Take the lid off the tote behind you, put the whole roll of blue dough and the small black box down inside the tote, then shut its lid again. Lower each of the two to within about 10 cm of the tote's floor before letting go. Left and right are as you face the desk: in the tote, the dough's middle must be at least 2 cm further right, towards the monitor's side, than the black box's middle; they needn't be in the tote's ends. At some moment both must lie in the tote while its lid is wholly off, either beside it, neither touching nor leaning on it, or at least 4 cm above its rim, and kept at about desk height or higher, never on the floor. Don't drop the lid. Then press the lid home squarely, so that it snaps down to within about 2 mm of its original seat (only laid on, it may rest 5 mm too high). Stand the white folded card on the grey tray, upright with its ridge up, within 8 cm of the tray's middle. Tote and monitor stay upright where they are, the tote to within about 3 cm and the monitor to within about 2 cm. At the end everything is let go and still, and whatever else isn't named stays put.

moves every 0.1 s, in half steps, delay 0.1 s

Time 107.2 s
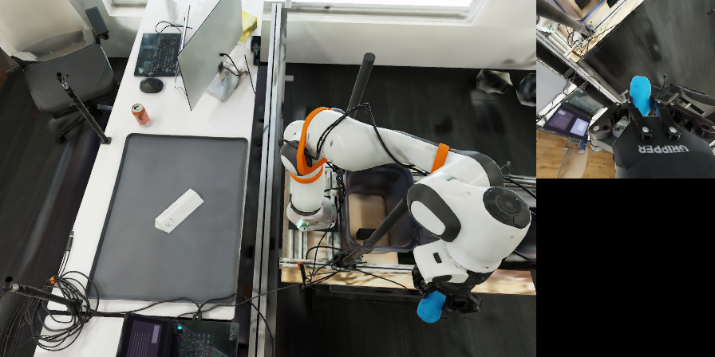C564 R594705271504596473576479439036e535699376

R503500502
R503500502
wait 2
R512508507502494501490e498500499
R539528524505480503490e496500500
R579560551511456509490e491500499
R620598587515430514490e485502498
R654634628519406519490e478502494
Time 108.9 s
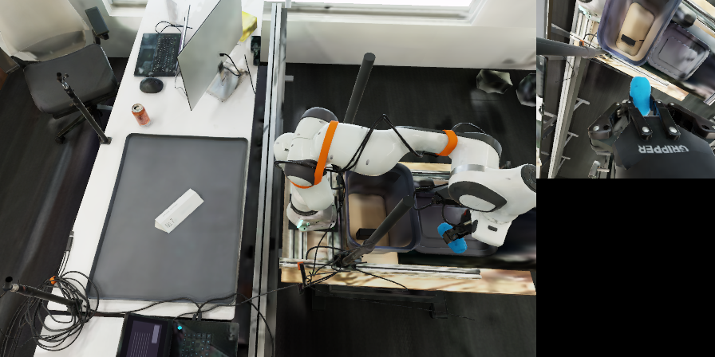C564 R639753330494600497585506553036e531701371

R496626706521402515490e476514462
R470628711523394516490e479514457
R448634724524386519490e483518450
R432626709522394518490e488518451
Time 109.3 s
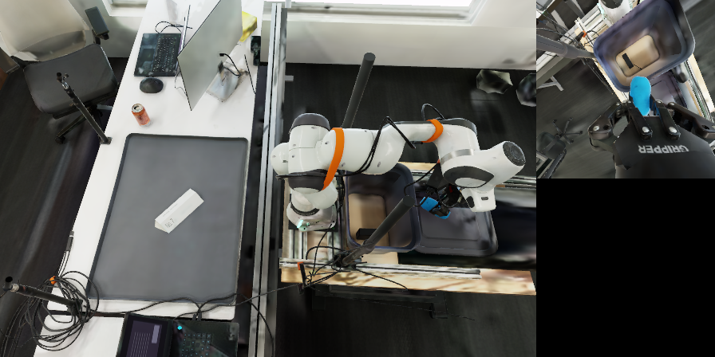C564 R638773363484599501545507589036e530702366

R430602666518414516490e491516457
R443568606515440509490e492512467
R464534551511468505490e490510478
R481510516509486501490
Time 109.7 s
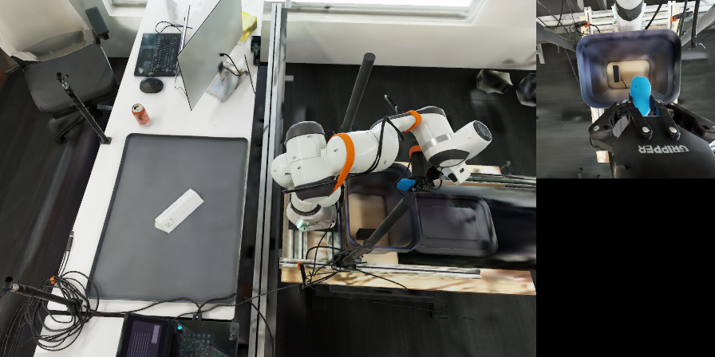C564 R630787385476597499508503600036e530703362

R490498501506494501490
R495494497
R498496496
R496498495
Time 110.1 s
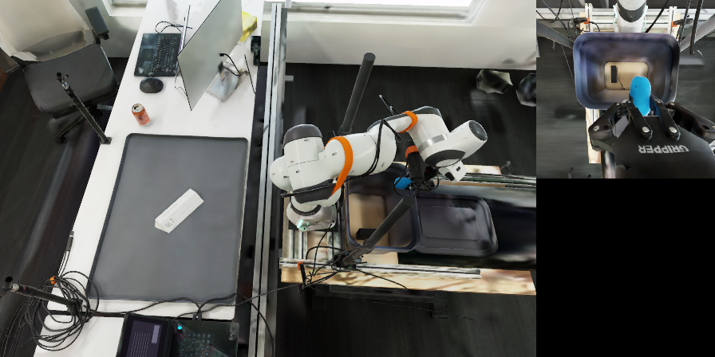C564 R630787385477597500505501600036e529704360

R496500495
R497500498
R497498498
R497498501
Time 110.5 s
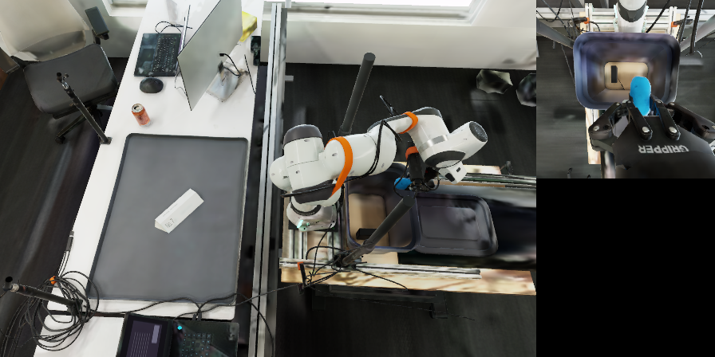C564 R629787385477597501505500600036e529704360

hold
hold
hold
hold
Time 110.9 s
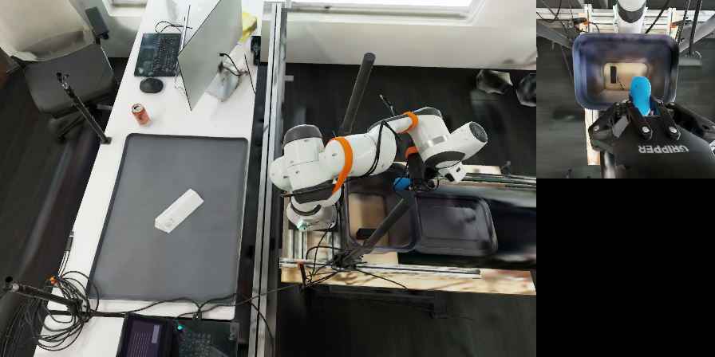C564 R629787385476597501505500600036e529704360

hold
hold
R502498497
R502498497
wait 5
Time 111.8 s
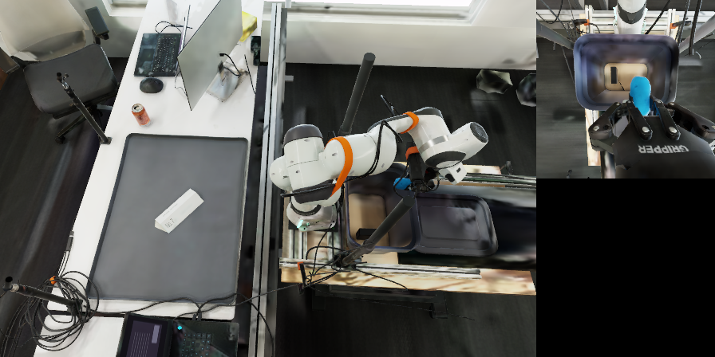C564 R629787385476597501506500600036e529704361

hold
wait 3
R492528505
R483556508
R480568509
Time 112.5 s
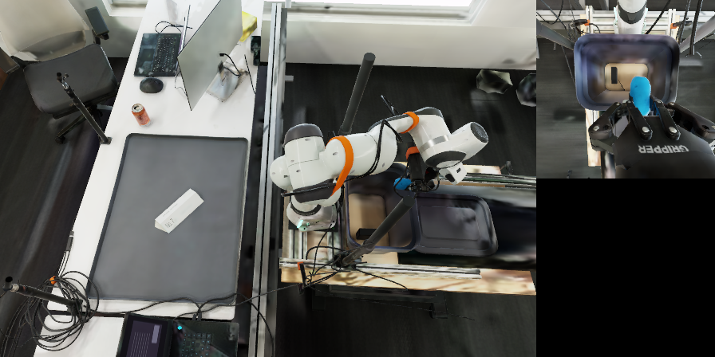C564 R628788385475597501505501600036e529704361

R478588513
R478598513
R478606513501502494490
R483584508500502493490
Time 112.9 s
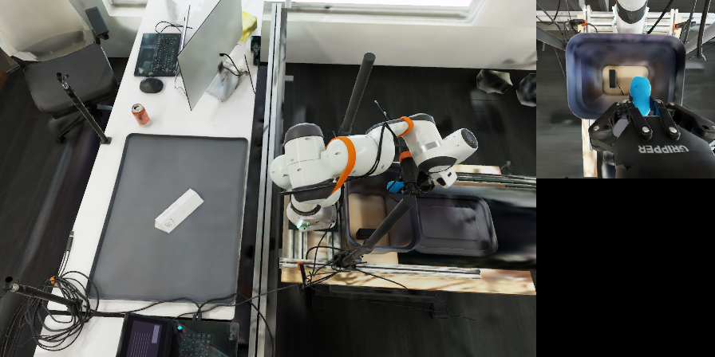C564 R625800387473596501505500600036e529704361

R483586508500502493490
R483590508498502492490
R480602509498502492490
R484584507495502492490
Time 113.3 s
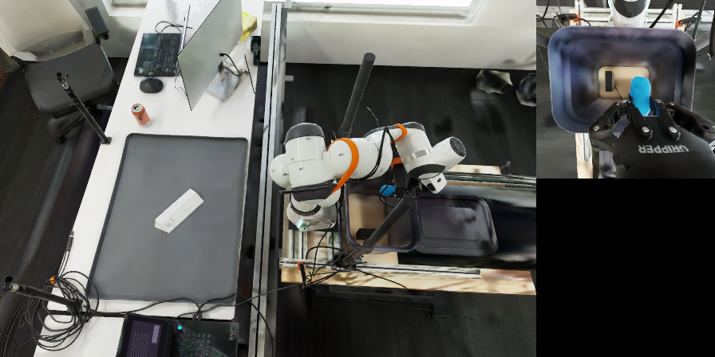C564 R622811388473596503505499600035e529704362

R482588506495502492490
R484590507495502492490
R481602507498502492490
R484584507497502493490
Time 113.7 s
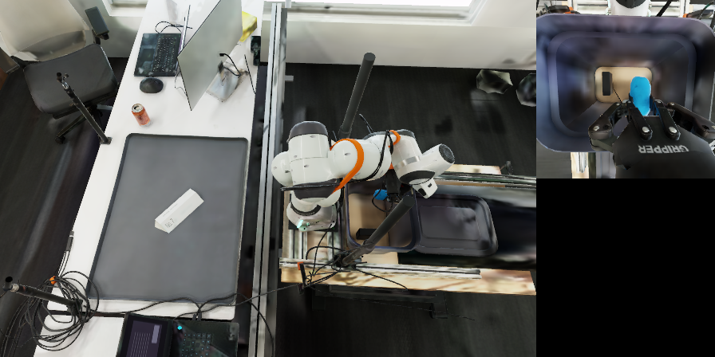C564 R619822388474596503506499600035e532703363

R485588510497500493490
R487592511497498493490
R486602512497498493490
R486584512497496493490
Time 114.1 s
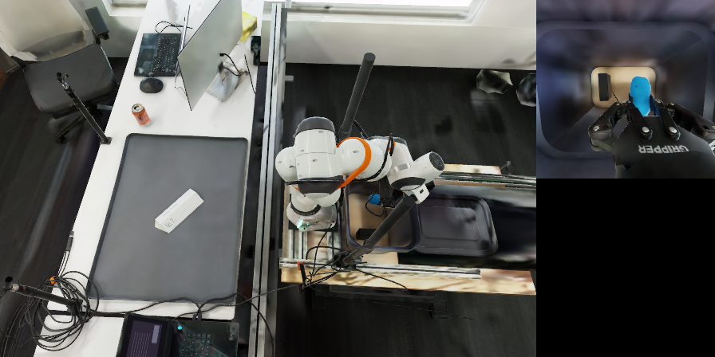C564 R617834388474597503508499600035e537702366

R486588512499496495490
R486592512499494495490
R484604514500496496490
R483584516
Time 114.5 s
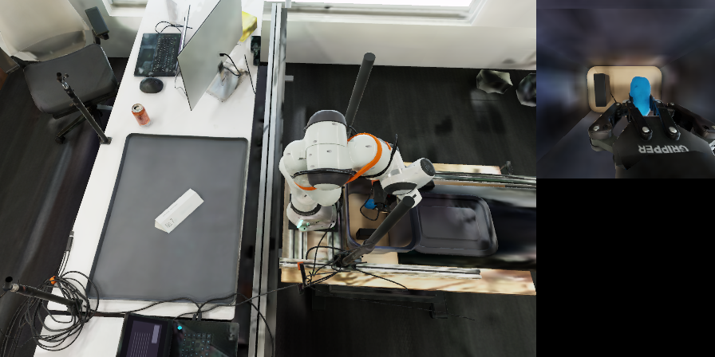C564 R615845388475597502507500600035e545700372

R486582512
R487580511
R487578511
R485574505498496496490
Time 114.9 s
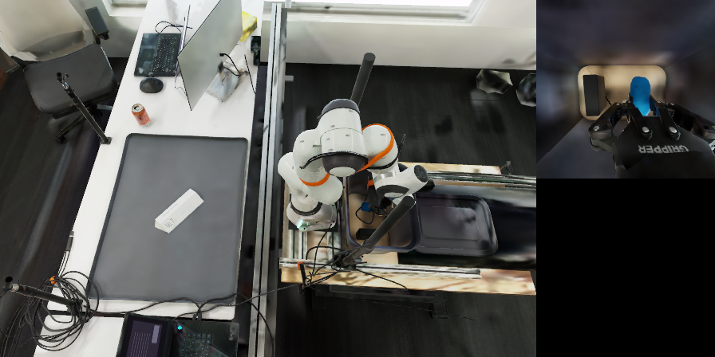C564 R614855390475597504508498600035e555700383

R484570500493496496490
R484566495493496496490
R485550493492494498490
R486532492492494498490
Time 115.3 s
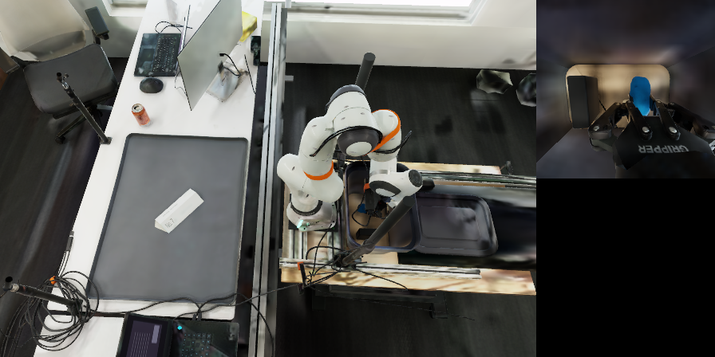C564 R612864391475597504507497600035e563702397

R492518490493496496526
R498506496498498496526
R497502501500500496526
R498502503500500496519
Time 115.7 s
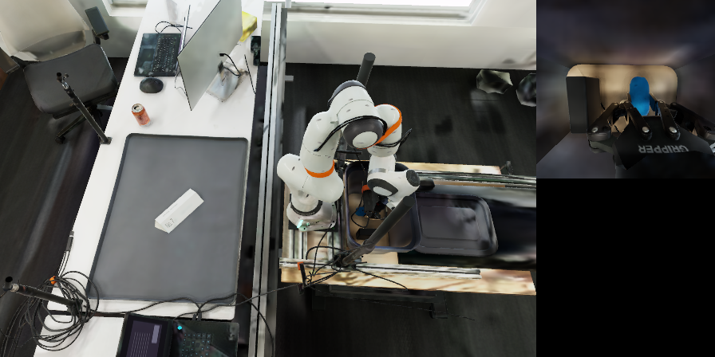C564 R612865389475597501506500600051e566704403

R495502504500500496510
R492502505
R490502505
R491502506
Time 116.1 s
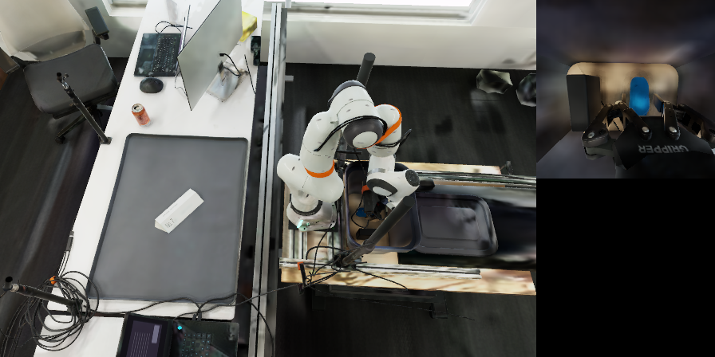C564 R612866389476597500506501600061e566704403

R493500508
R498498508
R499498506
R500498504
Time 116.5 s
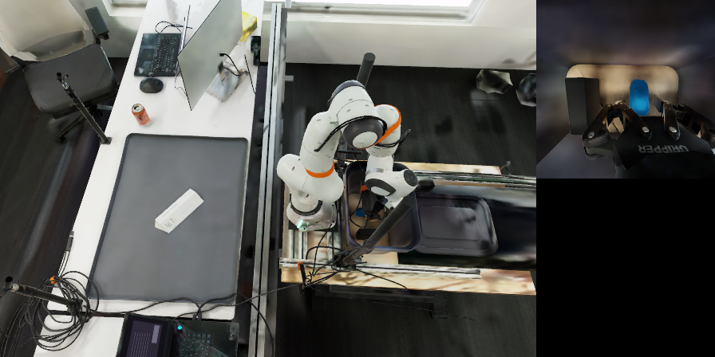C564 R611866390476597501505500600061e566703402

hold
R507462500
R514428497
R517384499e374478272
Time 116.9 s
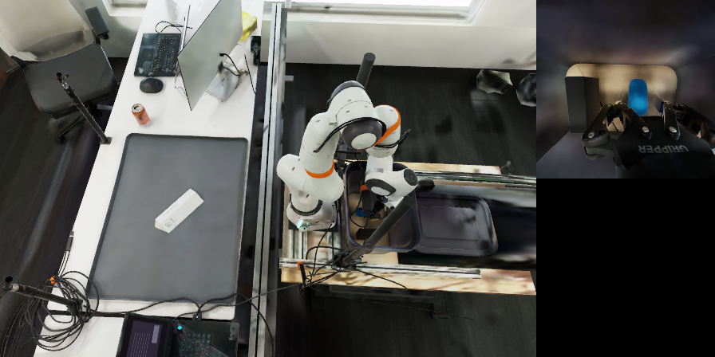C564 R613864389477597498503503600061e562702395

R516352508505506503500e343492246
R525326506509508501500e328510260
R528358496507510497500
R530358485505510496500
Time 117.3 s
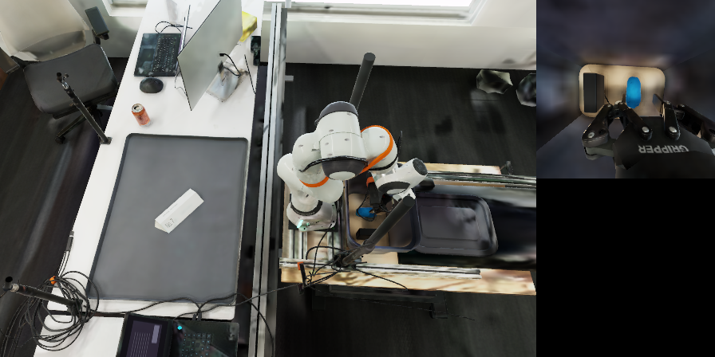C564 R616845392476597502503499600061e548701373

R527362474497506498500
R533352469490504501500
R544344459487504502500
R549342450487504502500
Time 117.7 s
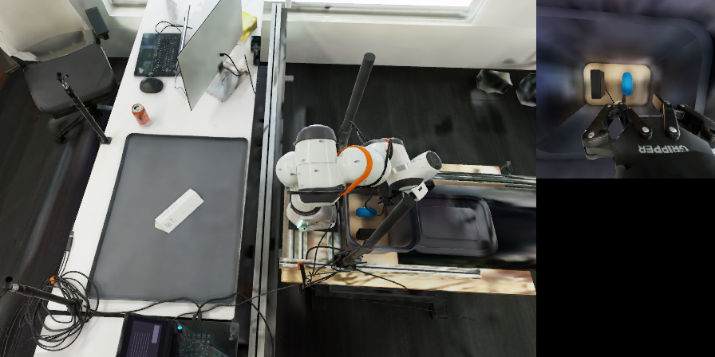C564 R620826392477597506503495600061e534704359

R556346443487506502500
R559348442488506504500
R568356438491506504500
R575360438493506503500
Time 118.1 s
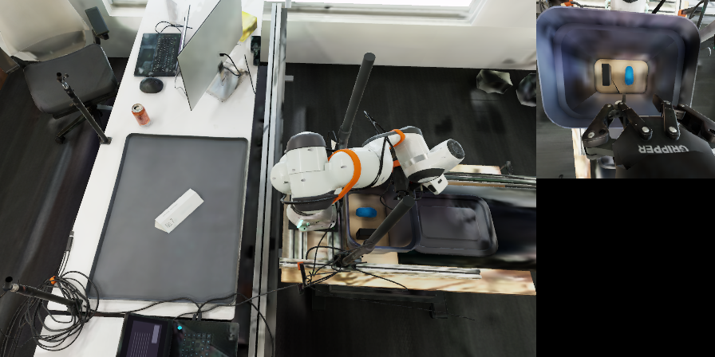C564 R629805387480598505505496600061e530706356

R586370435497504501490
R596378430500502500490
R604386425500502500487
R608390423500502500495
